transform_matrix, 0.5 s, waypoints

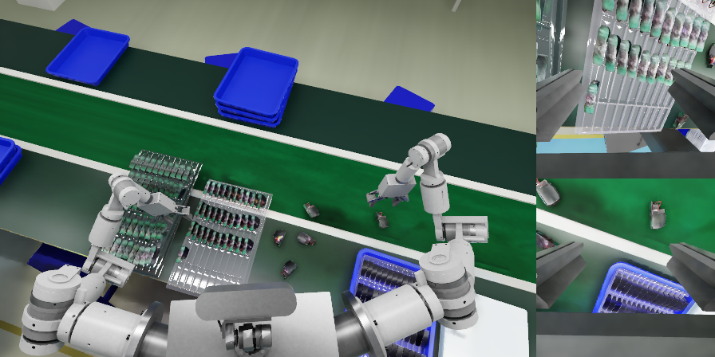R 401 -487 284, 2 -1 -100, -2 -100 1, 74. L 413 294 202, -1 -33 -94, -2 -94 33, 74. Camera -84 -30 1399, 49 -2 -87, -5 -100 0
right matrix: 1.000 -0.020 0.019 0.401 -0.019 -1.000 -0.012 -0.487 0.020 0.012 -1.000 0.284; gripper: 0.074
left matrix: 1.000 -0.021 -0.013 0.413 -0.024 -0.943 -0.332 0.294 -0.005 0.332 -0.943 0.202; gripper: 0.074

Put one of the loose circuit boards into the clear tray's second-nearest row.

right matrix: 1.000 -0.020 0.019 0.401 -0.020 -1.000 -0.012 -0.486 0.020 0.012 -1.000 0.284; gripper: 0.073
left matrix: 1.000 -0.021 -0.009 0.409 -0.023 -0.917 -0.399 0.255 0.000 0.399 -0.917 0.190
